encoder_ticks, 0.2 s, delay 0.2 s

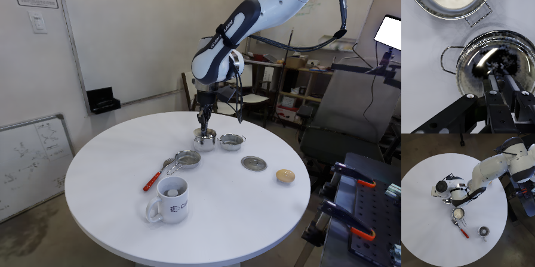R joints -2 49 -6 -92 6 141 -28, 684 -87 93, 0 0 -100, -29 96 0, 12. Camera 243 527 463, 53 -71 -47, -79 -62 5
2024,2604,1978,1006,2117,3648,1730,12

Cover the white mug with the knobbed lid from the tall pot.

2063,2502,1977,907,2107,3641,1761,0
